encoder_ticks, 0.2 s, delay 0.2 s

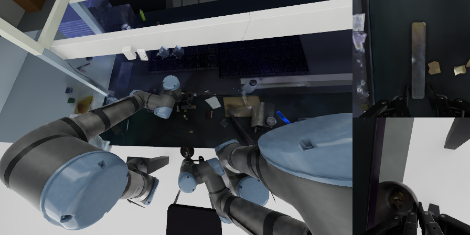R joints 25 -89 -161 -23 76 193, 95 -34 -36, 25 5 -97, -95 -20 -25, 5. L joints -107 -109 -119 -42 90 72, 442 30 17, 0 0 -100, -100 -1 0, 36. Camera 153 -86 782, 26 17 -95, 5 -98 -17
2327,1038,211,1786,2908,4239,5,829,807,697,1569,3075,2866,36

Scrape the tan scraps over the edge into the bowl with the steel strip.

2327,1037,211,1786,2908,4239,0,830,803,699,1571,3075,2867,22
